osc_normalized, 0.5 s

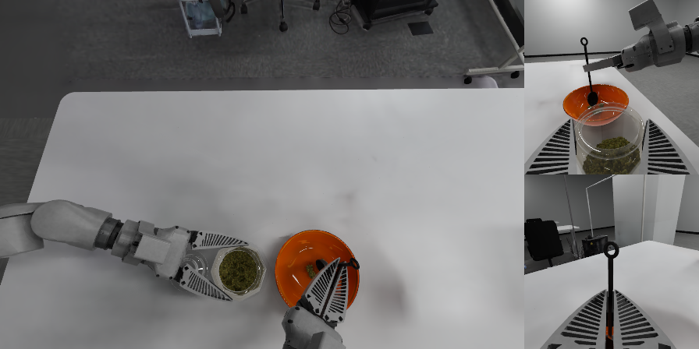R 516 -118 159, 89 31 -33, 30 -95 -8, 7. L 345 11 133, 54 -76 -37, -82 -58 0, 104. Camera 396 -17 705, 21 27 -94, 78 -63 0

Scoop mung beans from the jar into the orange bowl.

[0.056, -0.019, -0.051, 0.097, 0.500, -0.063, 0.98, 0.000, 0.000, 0.000, 0.000, 0.000, 0.000, -0.66]
